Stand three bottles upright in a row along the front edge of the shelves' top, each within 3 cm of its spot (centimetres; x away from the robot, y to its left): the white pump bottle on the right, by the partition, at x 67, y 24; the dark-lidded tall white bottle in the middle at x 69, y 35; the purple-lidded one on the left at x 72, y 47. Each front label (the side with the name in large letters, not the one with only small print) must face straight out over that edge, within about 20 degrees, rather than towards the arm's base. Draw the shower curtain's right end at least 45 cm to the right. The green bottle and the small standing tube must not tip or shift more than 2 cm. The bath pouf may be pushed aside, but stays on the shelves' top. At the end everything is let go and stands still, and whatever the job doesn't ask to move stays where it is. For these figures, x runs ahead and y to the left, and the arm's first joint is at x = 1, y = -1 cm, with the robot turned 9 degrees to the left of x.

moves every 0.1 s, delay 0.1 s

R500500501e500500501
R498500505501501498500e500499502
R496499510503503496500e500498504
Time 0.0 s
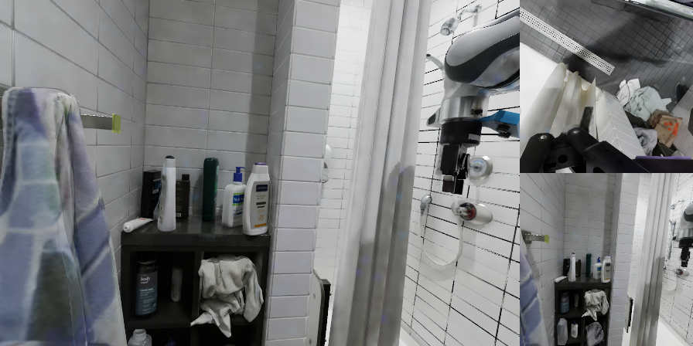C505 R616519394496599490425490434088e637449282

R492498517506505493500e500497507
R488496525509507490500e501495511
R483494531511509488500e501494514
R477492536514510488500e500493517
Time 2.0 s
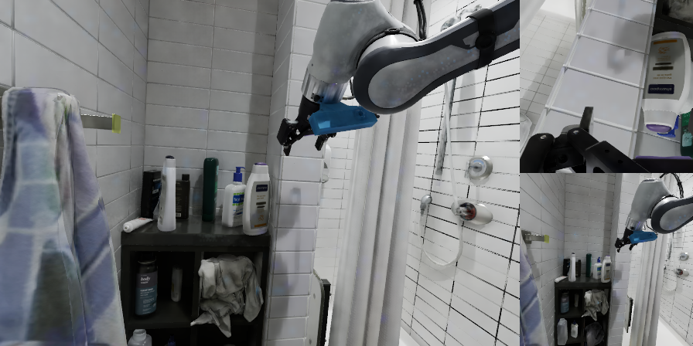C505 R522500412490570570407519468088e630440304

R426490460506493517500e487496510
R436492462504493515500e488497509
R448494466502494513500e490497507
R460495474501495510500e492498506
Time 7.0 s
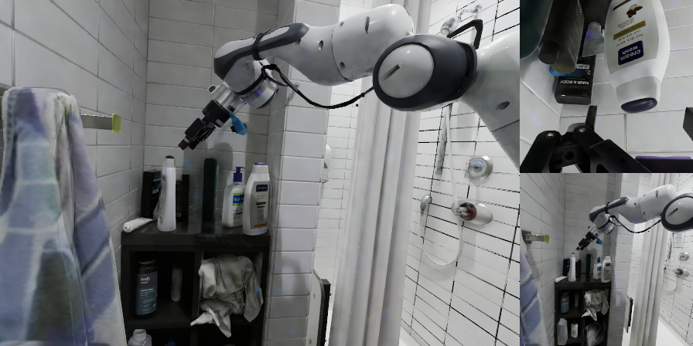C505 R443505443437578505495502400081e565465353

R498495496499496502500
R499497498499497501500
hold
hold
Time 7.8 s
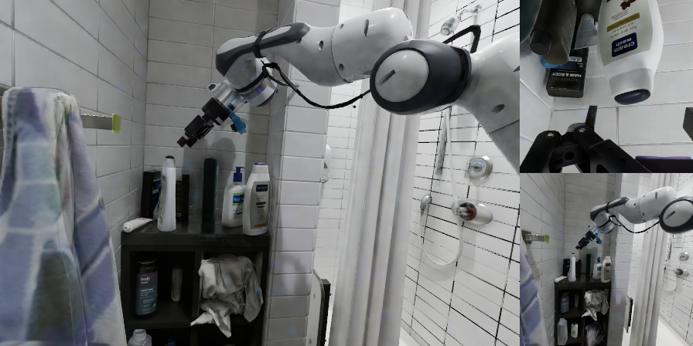C505 R442503442436577500499500400081e565467355

hold
R495507500
R489515500
R479526500
R471534501
R469533503
R470529506502503502500
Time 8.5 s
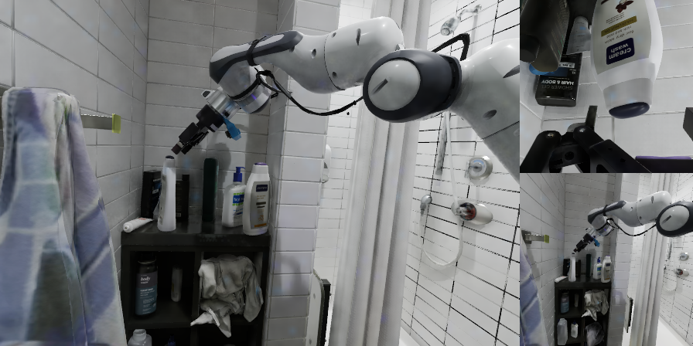C505 R437511440437578498501499400081e562470356

R475520507502503502500
R480514507501503502500
R486505506501503502500
R490500506501504502500
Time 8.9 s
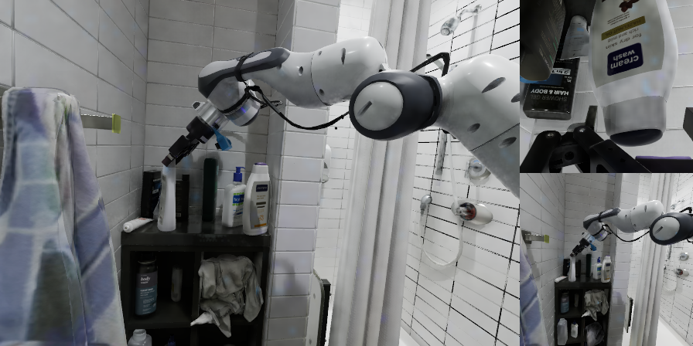C505 R431519441437578498502500400081e558477358

R493497506500504502500
R495496505500504501500
R496497505500504501500
R496498504500504501500
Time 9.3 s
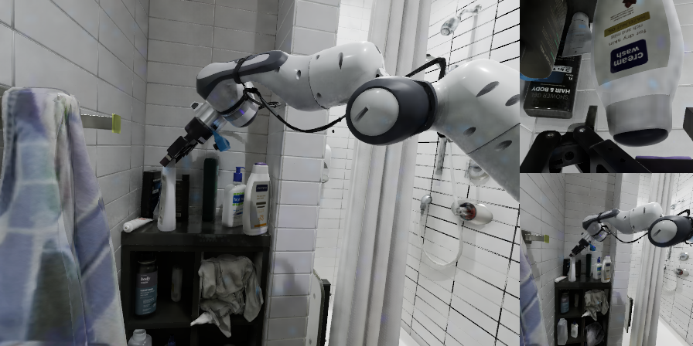C505 R430518441436577499502500400081e558479359

R497500503500503501460
R498501502500502500460
R499501501500501500460
R500500501501501500460
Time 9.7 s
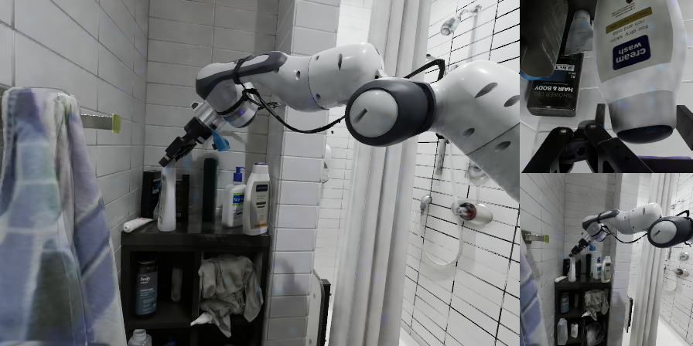C505 R429518442436577500499500400063e557479359

R500500501501500500460
R501500500500500499460
R501500500500500499460
R501500500501500499460
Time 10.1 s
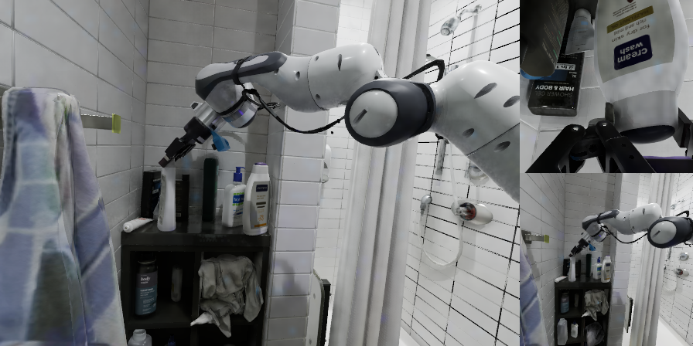C505 R429518442435576501499500400053e557479359

hold
hold
hold
hold
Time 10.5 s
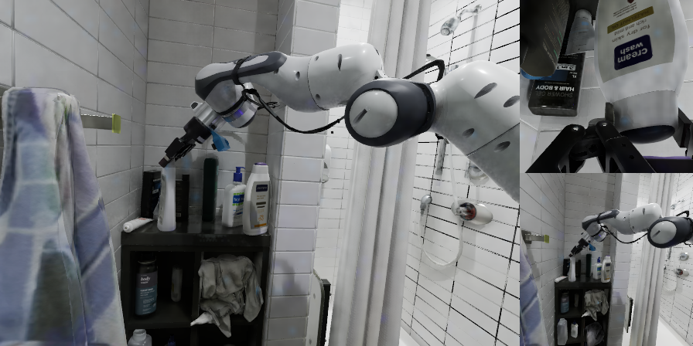C505 R429518442436577501499500400053e557479359

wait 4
R501497500
R501493500
R501487500
R500482499
R500480498
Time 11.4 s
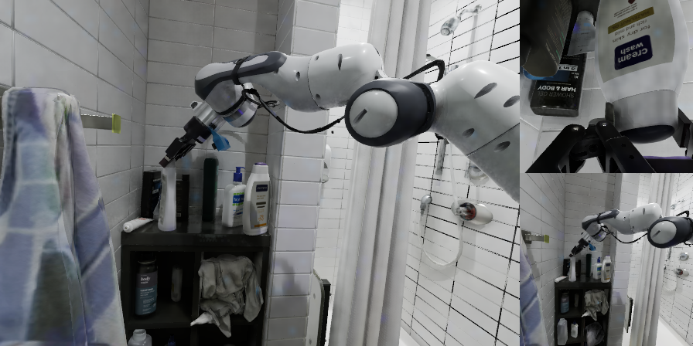C505 R429518443437577502498501400053e557479359

R500481498
R500485498
R501488498
R501490499
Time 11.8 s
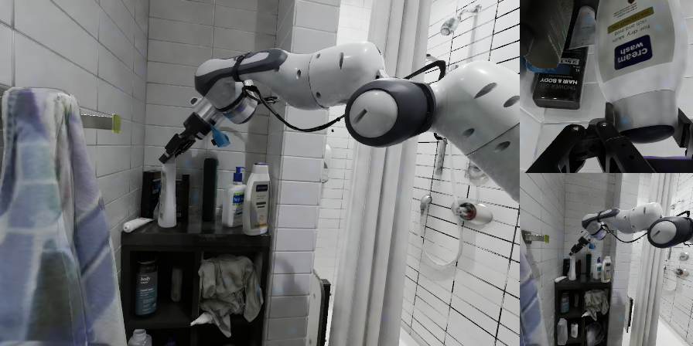C505 R429515443436577503498502400053e557479359

R501491499
R501491499
R501492499
R500494499
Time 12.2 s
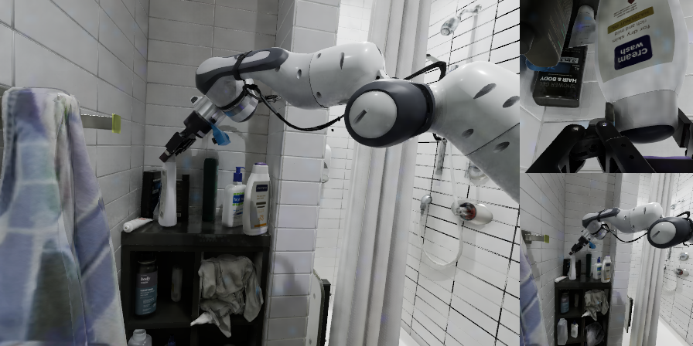C505 R429513442437577502498501400053e557479359

R499498499
hold
hold
hold
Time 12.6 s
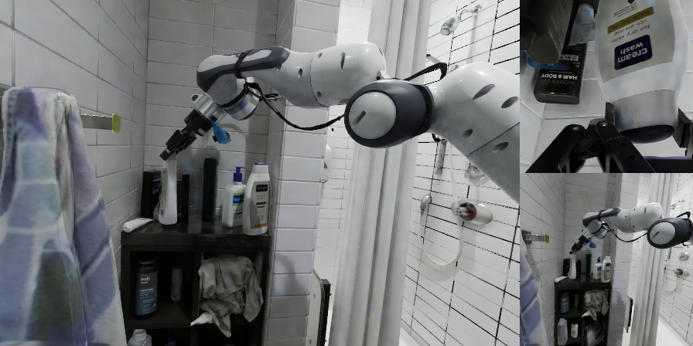C505 R429513442437577502499501400053e557480360

hold
R499498499
R499498499
R500498499
